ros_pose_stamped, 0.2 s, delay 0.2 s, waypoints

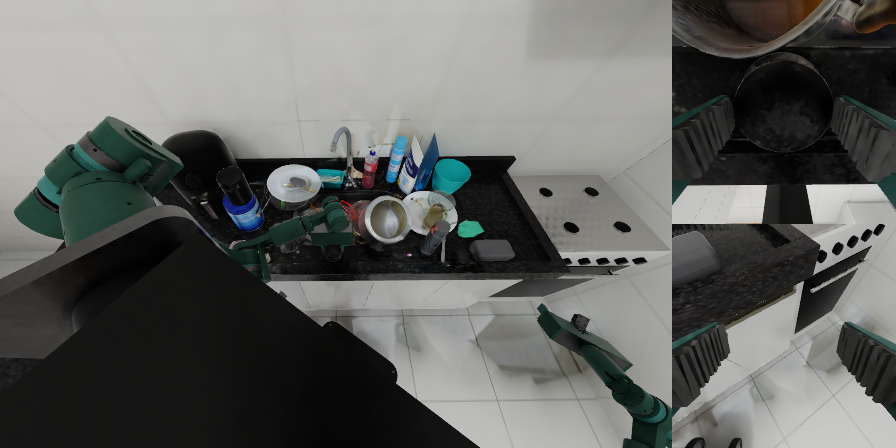R 562 -455 99, 75 2 -66, 2 -100 -1, 80. L 380 291 46, 1 0 -100, 57 -82 1, 70. Base. Head 34 56. Camera 50 45 846, 46 32 -83, 56 -83 -1
right_pose: {position: {x: 0.5623, y: -0.4546, z: 0.0994}, orientation: {x: -0.911, y: -0.005, z: -0.413, w: 0.007}}
right_gripper: {position: 0.0800}
left_pose: {position: {x: 0.3800, y: 0.2914, z: 0.0462}, orientation: {x: 0.955, y: 0.298, z: 0.006, w: 0.002}}
left_gripper: {position: 0.0700}
base: {forward: 0.0000, left: 0.0000, turn_left: 0.000}
head: {pan: 0.601, tilt: 0.977}

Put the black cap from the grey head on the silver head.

right_pose: {position: {x: 0.5620, y: -0.4551, z: 0.0990}, orientation: {x: -0.911, y: -0.003, z: -0.412, w: 0.007}}
left_pose: {position: {x: 0.3629, y: 0.2932, z: 0.0783}, orientation: {x: 0.956, y: 0.294, z: 0.001, w: 0.002}}
left_gripper: {position: 0.0648}
base: {forward: 0.0000, left: 0.0000, turn_left: -0.001}
head: {pan: 0.598, tilt: 0.977}
